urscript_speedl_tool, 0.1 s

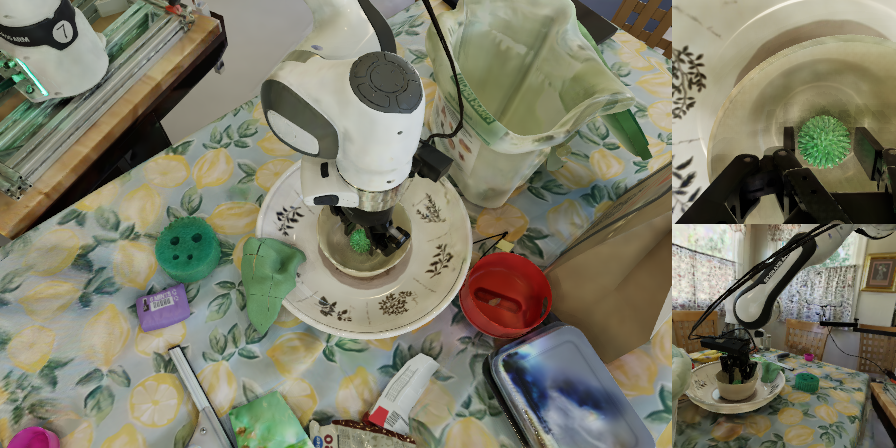R 44 661 304, -1 100 -1, 75 1 -67, 49. Camera 702, 0 89 45, 100 0 0

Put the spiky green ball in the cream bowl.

speedl(in_tool([-0.004, -0.001, -0.127, 0.00, 0.00, 0.00]), a=5)
rq_move(113)
